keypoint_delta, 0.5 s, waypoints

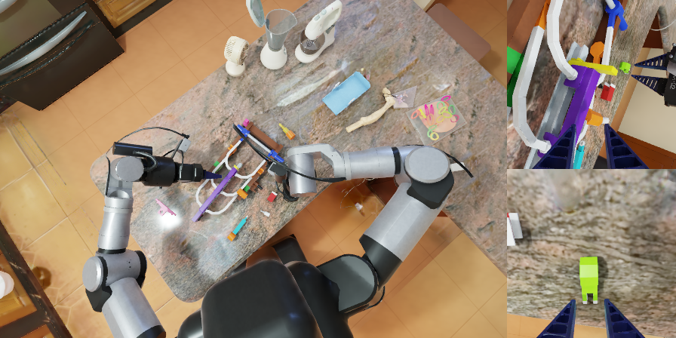R 157 924 87, 6 100 -4, 57 0 82, 26. L -120 854 123, 80 59 6, 60 -80 -4, 27. Camera 960, 0 99 17, 100 0 0

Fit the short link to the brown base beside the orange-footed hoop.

R501524500497499495503500502 L500500500503496500497504500
